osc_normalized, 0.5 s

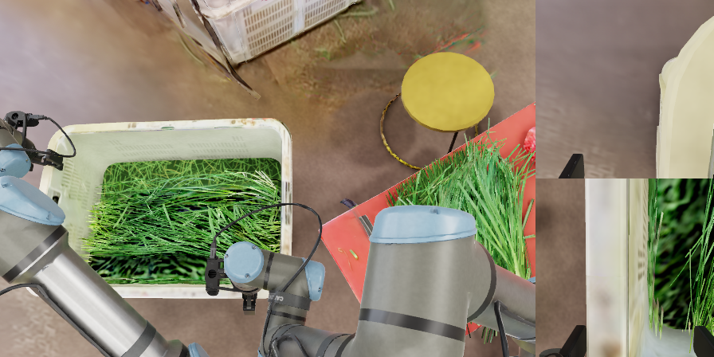R 295 160 306, -1 13 -99, 99 -10 -3, 88. L 689 714 310, -1 0 -100, -12 -99 0, 87. Camera 147 -21 1496, 33 9 -94, -10 -99 -13

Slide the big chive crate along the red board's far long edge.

[0.032, -0.013, -0.030, 0.000, 0.000, 0.000, -0.99, -0.004, -0.007, 0.001, 0.004, -0.004, 0.000, -0.99]
